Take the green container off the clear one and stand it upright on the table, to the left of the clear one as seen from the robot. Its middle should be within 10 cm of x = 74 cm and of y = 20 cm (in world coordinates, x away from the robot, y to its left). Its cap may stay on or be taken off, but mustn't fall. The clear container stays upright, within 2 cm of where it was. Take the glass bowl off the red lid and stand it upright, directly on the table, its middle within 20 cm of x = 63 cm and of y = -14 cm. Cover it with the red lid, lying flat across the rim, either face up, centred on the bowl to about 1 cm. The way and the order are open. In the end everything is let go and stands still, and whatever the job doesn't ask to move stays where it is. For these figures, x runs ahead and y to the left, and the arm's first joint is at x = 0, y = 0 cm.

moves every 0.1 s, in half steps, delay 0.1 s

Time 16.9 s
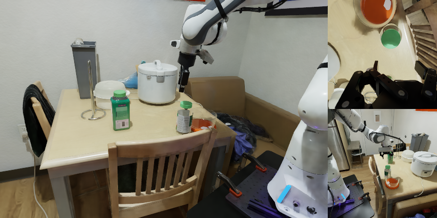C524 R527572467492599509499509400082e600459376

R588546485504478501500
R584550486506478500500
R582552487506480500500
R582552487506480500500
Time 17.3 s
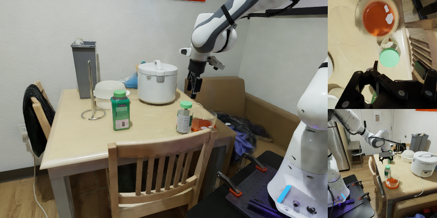C524 R538579466493599508510508401082e603458375

R584552489507480499500
R584552492507478499500
R584552492509478497500
R579550493509478497500
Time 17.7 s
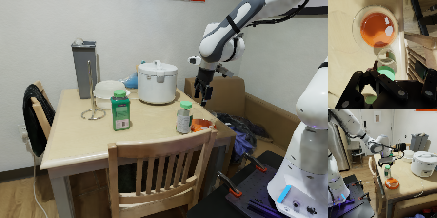C524 R549587466495600507520508402082e604459376

R571546496509482497500
R559540495507484499500
R541528497507490502500
R534522498507492502500
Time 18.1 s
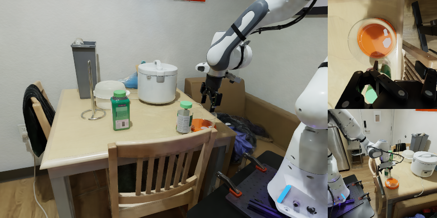C524 R558594466496600508529509405082e605459377

R528518498507492502500
R528518498506492500500
R528518498506494500500
R527516499506494500500
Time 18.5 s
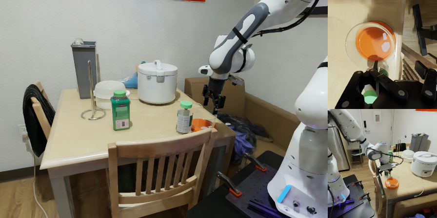C524 R562597465496600508533509406082e605459378

R527516499506496500500
R526516498507496502500
R526514498507496502500
R520510498507496502500
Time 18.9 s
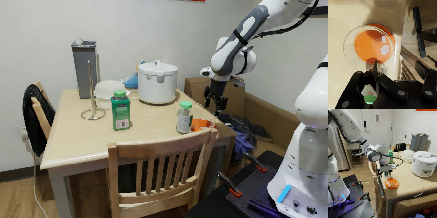C524 R564599466497600508536509407082e604459379

R516506496506498500500
R511504497506498500500
R511502497
R509502497
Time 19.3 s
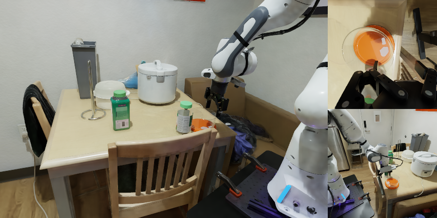C524 R565599466497600508537509408082e604459380

R509502497506502503500
R507502496
R506500494
R501496496
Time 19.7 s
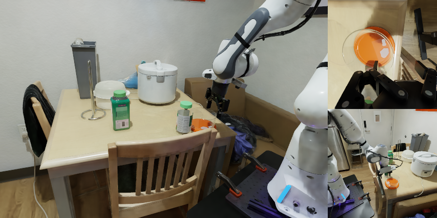C524 R567600466496599510536511407082e605459379

R499494496
R497492497
R497492497
R499496499
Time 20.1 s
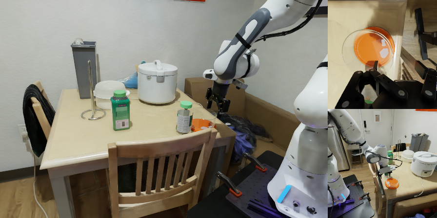C524 R566600465496599511536512408082e605459379

hold
hold
hold
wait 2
R499514504499500499468
